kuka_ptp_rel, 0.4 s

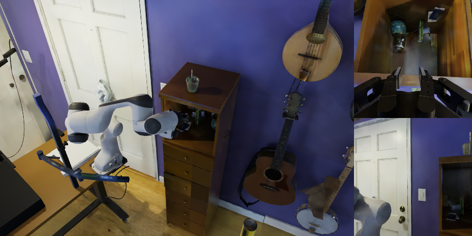R joints 10 -51 -71 -100 12 100 58, 499 167 -26, -20 86 -46, -97 -25 -3, 30. Camera 1174 -675 858, -49 58 -64, 77 64 -1

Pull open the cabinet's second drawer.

PTP_REL {A1 -4.77, A2 0.47, A3 -3.09, A4 -13.46, A5 -6.47, A6 11.38, A7 -5.94}
GRIP(29.7)
